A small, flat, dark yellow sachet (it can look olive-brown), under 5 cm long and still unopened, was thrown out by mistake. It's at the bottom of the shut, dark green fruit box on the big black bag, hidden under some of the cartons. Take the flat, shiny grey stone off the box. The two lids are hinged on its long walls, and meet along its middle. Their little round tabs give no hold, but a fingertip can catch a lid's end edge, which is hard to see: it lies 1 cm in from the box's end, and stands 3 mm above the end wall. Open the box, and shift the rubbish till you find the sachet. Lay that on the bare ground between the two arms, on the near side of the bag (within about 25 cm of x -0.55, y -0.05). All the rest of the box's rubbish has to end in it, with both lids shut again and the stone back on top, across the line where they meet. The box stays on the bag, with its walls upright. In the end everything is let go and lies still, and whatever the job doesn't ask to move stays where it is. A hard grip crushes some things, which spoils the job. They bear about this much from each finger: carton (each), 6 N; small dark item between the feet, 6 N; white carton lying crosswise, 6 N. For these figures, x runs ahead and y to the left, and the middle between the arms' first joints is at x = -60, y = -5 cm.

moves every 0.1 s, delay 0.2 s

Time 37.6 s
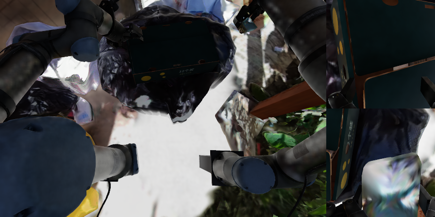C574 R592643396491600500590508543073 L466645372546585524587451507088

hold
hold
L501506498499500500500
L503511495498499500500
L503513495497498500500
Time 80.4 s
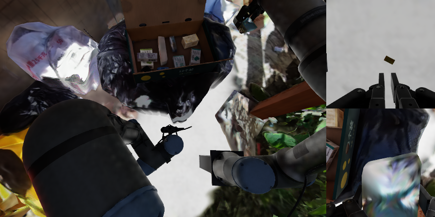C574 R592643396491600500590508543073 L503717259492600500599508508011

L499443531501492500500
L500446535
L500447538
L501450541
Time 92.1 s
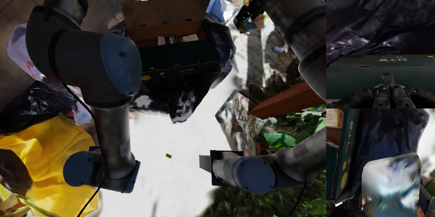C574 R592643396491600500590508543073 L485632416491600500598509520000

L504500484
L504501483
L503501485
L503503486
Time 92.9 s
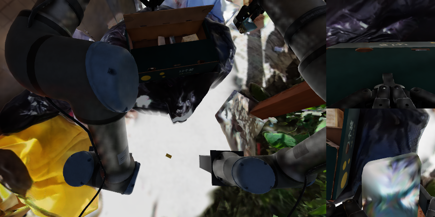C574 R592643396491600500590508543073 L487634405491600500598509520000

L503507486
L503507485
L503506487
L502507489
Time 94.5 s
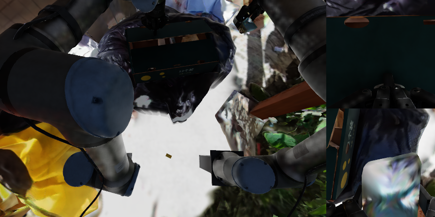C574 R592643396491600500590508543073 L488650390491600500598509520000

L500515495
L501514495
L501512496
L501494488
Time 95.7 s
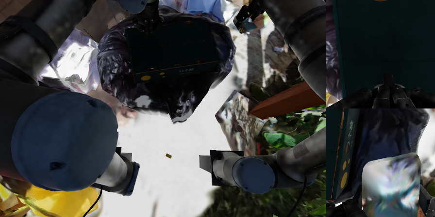C574 R592643396491600500590508543073 L480632374491600500598509520000

L472449479
L472449479
L472450479
L472450479
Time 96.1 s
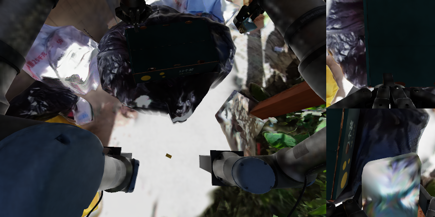C574 R592643396491600500590508543073 L469612365491600500598509520000

L472450479
L482467487
L492485495
L500499500
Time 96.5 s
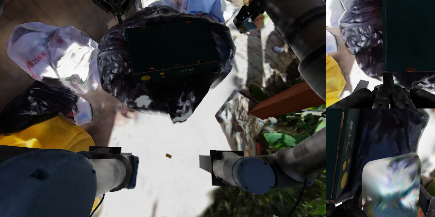C574 R592643396491600500590508543073 L460597359491600500598509520000

hold
L490483492
L479465483500499499500
L481469486
L492486494
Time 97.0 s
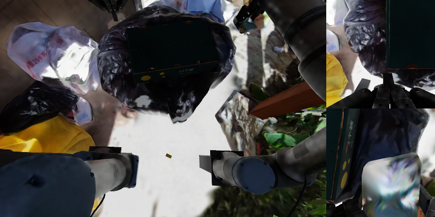C574 R592643396491600500590508543073 L456590355492600500598508520000

hold
hold
R484503502
R445510504
R394520502
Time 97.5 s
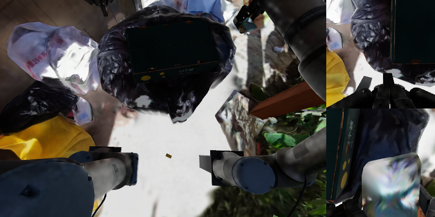C574 R591643396491600500590508543073 L455589355492600500597508521000

R357527493500499499490
R402519492
R405518483
R412518478
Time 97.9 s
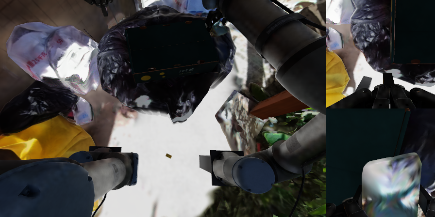C574 R549650395491600500589507544073 L455589355492600500598508521000

R407518475
R459509488
R491503497
hold
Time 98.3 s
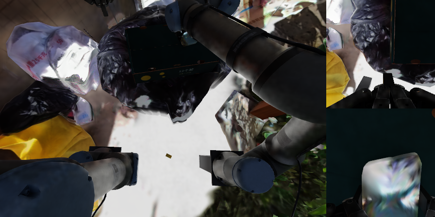C574 R523655388492600500589507544073 L455589355492600500598508521000

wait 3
R500502500
R500503500
R500504500
R500503499
R500503499
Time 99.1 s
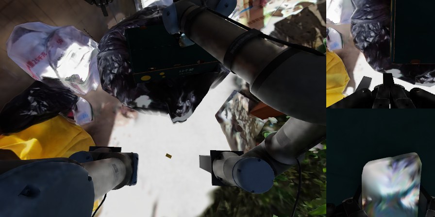C574 R524656388492600500589507544073 L455589355492600500598508521000

R499503500
R499503500
R499503500
R499502500
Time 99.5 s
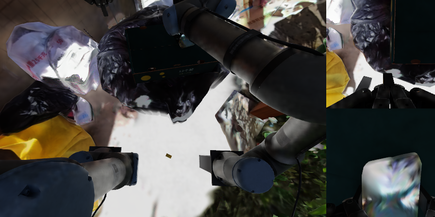C574 R524657388492600500590507544073 L455589355492600500598508521000

R499502500
R499503500
R499503500
R499503500
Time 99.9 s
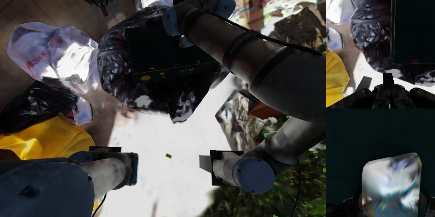C574 R524658388492600500590507544073 L455589355492600500598508521000

R499503499
R499503499
R499503500
R499503500
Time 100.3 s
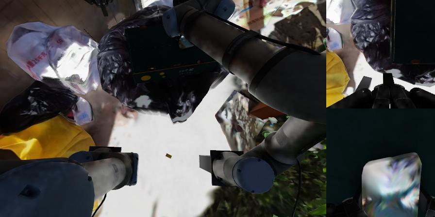C574 R524659387492600500590507544073 L455589355492600500598508521000

R499503500
R499503499
R499502499
R499502499
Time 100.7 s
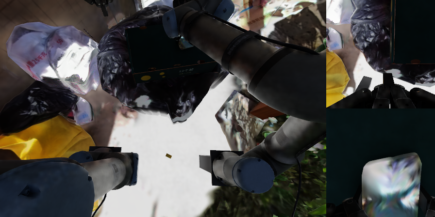C574 R524659388492600501590507544073 L455589355492600500598508521000

R500500500
hold
R500499500
hold
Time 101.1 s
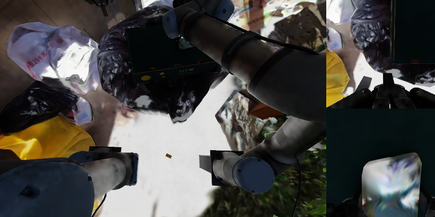C574 R524660388492600500590507544073 L455589355492600500598508521000

R500499501500500500515
R500499501500500500515
R500499501500500500515
R500499500500500500510
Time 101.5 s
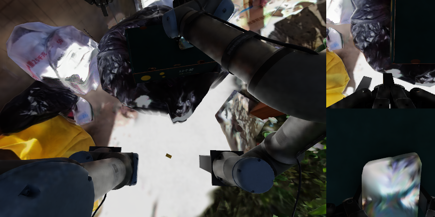C574 R524660388492600500590507544078 L455589355492600500598508521000

R502480500
R504460500
R508451499
R511458498
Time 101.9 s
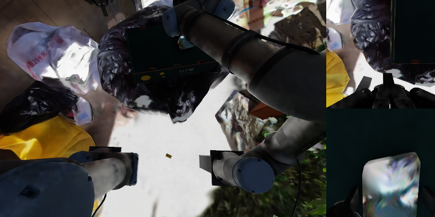C574 R524654388492600500590507544087 L455589355492600500598508521000

R520462495
R526460494
R536456491
R540454490
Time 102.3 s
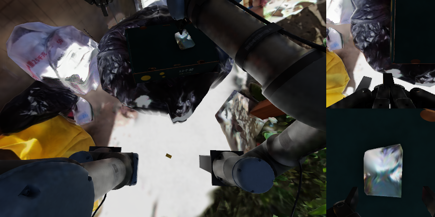C574 R531639386492600500590507544087 L455589355492600500598508521000

R544452488
R543452489
R527468493
R511485497
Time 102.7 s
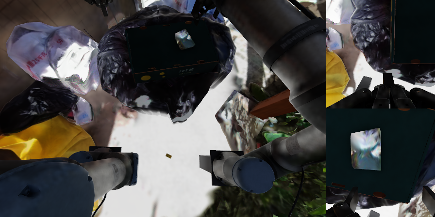C574 R546623382492600500590507544087 L455589355492600500598508521000

hold
hold
L500500500500500500540
L500500500500500500540
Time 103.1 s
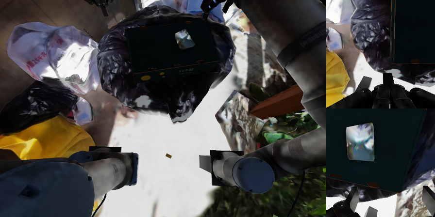C574 R549619382492600500590507544087 L455589355492600500598508521000

L500500500500500500540
L500500500500500500540
L500500500500500500540
L500500500500500500540
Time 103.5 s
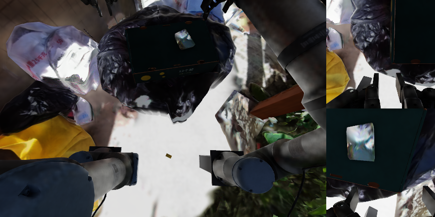C574 R549619382492600500590507544087 L455589355492600500598508521043

L500500500500500500538
L500500500500500500526
L500500500500500500514
hold
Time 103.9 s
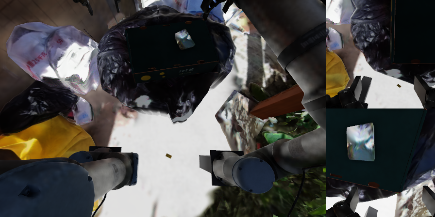C574 R549619382492600500590507544087 L455589355492600500598508521085

hold
hold
hold
hold
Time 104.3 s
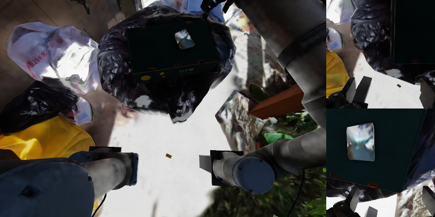C574 R549619382492600500590507544087 L455589355492600500598508521087

hold
hold
hold
hold
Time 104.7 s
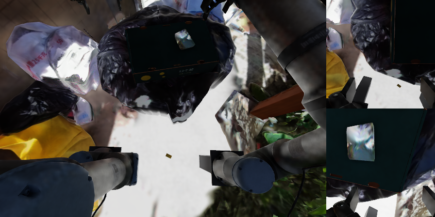C574 R549619382492600500590507544087 L455589355492600500598508521087

hold
hold
hold
hold
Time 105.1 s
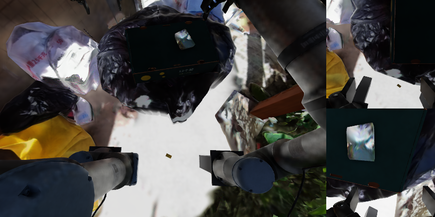C574 R549619382492600500590507544087 L455589355492600500598508521087

hold
hold
hold
hold
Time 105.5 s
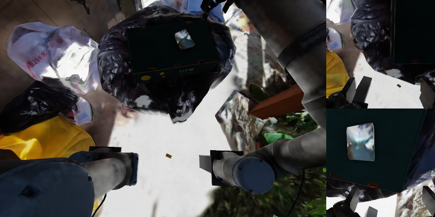C574 R549619382492600500590507544087 L455589355492600500598508521087

done
